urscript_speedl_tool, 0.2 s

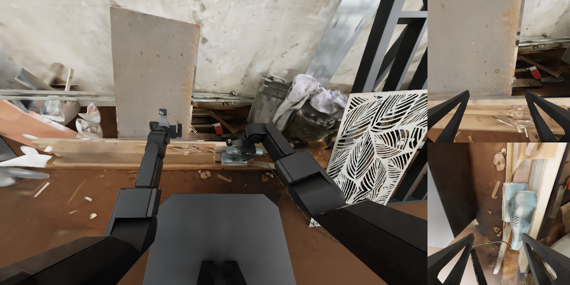R 158 585 274, -6 99 -10, 1 10 100, 86. L -233 503 398, -7 53 85, 99 13 0, 99. Base. Camera 939, 0 87 50, 100 0 0

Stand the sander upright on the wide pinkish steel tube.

speedl(in_tool([0.003, 0.010, -0.010, -0.01, -0.01, -0.01]), a=5) # right
rq_move(35) # right
speedl(in_tool([0.000, 0.000, 0.000, 0.00, 0.00, 0.00]), a=5) # left
rq_move(2) # left
set_base([0.000, 0.000, 0.00])
